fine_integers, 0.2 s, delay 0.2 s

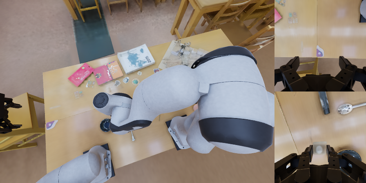R 241 105 89, -1 1 -100, -96 29 1, 29. L 317 497 340, 0 -1 -100, -100 1 0, 85. Camera 89 -1 862, 30 -11 -95, -33 -95 1
24092,10527,8934,18737,-25198,-123,2920,31697,49717,34030,22072,-22279,91,8497

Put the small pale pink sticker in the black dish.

18651,18710,7215,19333,-24720,-106,1394,31703,49700,34031,22073,-22284,82,8498
